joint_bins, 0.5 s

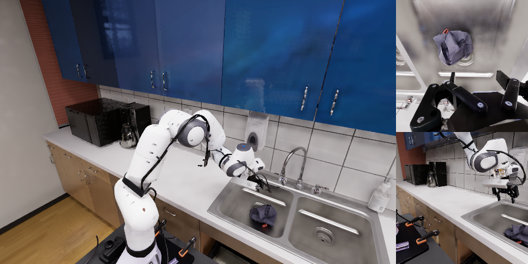R joints -23 25 -1 -123 11 168 -34, 602 -272 103, 34 -11 -93, 4 99 -10, 83. Camera -357 -499 880, 78 48 -41, 53 -85 0

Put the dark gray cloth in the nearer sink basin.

done
